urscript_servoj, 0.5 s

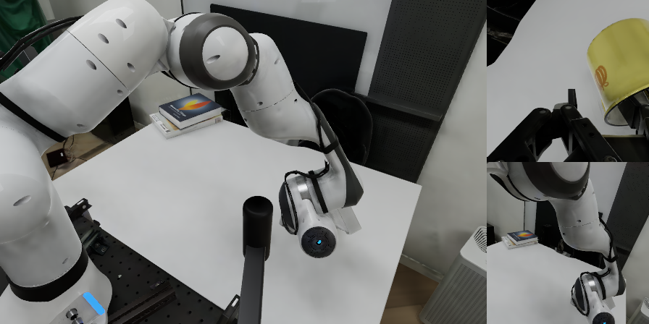R joints -19 60 -16 -104 120 123 84, 602 -253 88, 77 30 -56, -25 -67 -70, 44. Camera -97 -462 809, 66 44 -60, 55 -83 0
servoj([-0.3235, 1.0479, -0.2736, -1.8171, 2.0861, 2.1420, 1.4639])
rq_move(122)

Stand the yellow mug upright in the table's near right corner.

servoj([-0.3059, 1.0803, -0.2871, -1.7907, 2.1200, 2.1464, 1.4444])
